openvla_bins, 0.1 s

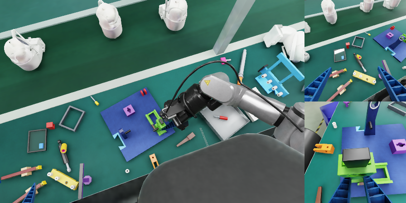R 39 98 835, -60 58 55, -52 -81 28, 22. L -393 244 594, 7 -57 82, 100 6 -4, 101. Camera 878, 0 -33 -94

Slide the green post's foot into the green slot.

128 127 129 128 128 128 0 128 128 128 128 128 128 255
